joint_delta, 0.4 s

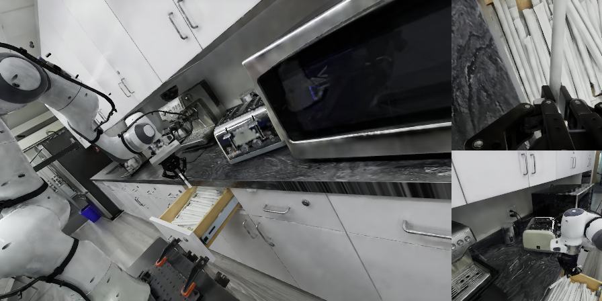R joints -20 16 48 -138 -22 147 -27, 434 247 47, 2 0 -100, -95 30 -2, 9. Camera 130 -686 371, 50 81 -32, 62 -58 -53

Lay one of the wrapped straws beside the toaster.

R621602405663485426732499
